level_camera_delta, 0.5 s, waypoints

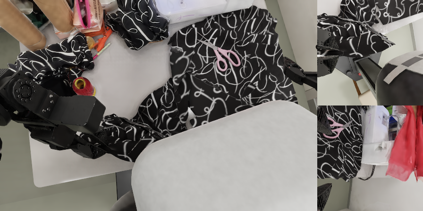R 378 636 264, -27 59 76, 94 -1 34, 92. L -124 562 4, 40 86 -32, -25 -23 -94, 9. Camera 824, 0 98 18, 100 0 0

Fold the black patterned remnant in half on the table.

L512497530497506501491
